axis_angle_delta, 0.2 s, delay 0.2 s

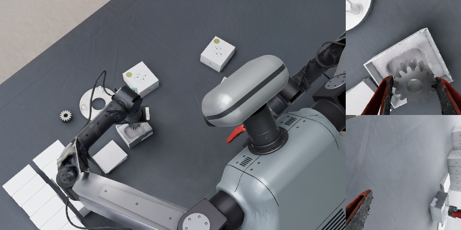R 162 -97 101, 6 79 -60, 31 56 77, 91. L 447 102 86, 14 -11 -98, -59 -81 1, 42. Camera -81 399 1390, 32 -28 -90, -66 -75 0

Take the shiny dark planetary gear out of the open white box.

right position: 0.0 0.0 0.0; gripper: 9.2
left position: -0.8 -4.8 0.0; rotation: 0.33 0.16 0.93 1.1; gripper: 0.0
